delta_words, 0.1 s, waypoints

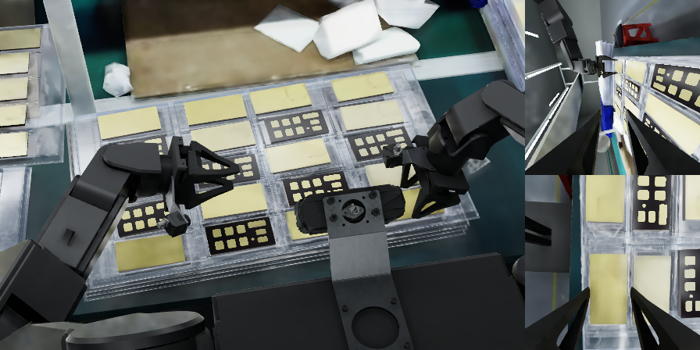R 237 1139 863, -39 92 -7, -20 -1 98, 58. L -52 1042 829, 95 26 15, -26 97 -5, 36. Camera 1170, 0 78 62, 100 0 0

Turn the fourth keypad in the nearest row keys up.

R right 3 down 1 near 1 tipaway 0 open 2 L down 1 tipaway 0
